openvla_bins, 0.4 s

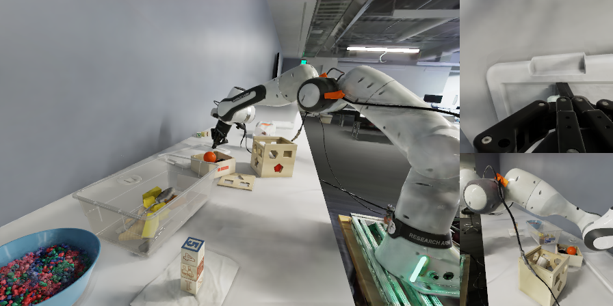R -85 -36 1211, -39 77 51, 61 63 -48, 0. Camera 354, 8 -95 -30

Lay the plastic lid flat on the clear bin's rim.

133 128 133 127 129 129 0
